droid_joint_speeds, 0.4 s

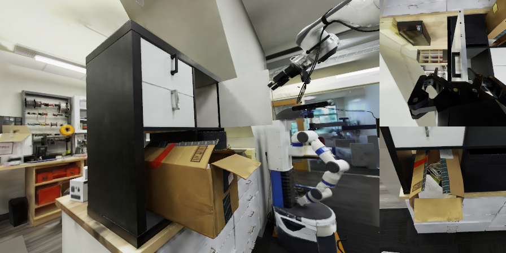R joints -21 -3 -38 -94 53 123 -71, 458 -507 617, 85 -11 -51, 12 99 -1, 88. Camera 367 522 356, 57 -82 6, -82 -57 -5

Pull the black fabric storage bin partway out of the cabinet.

[-0.01, -0.09, 0.01, -0.08, -0.06, 0.01, -0.01, 0.00]
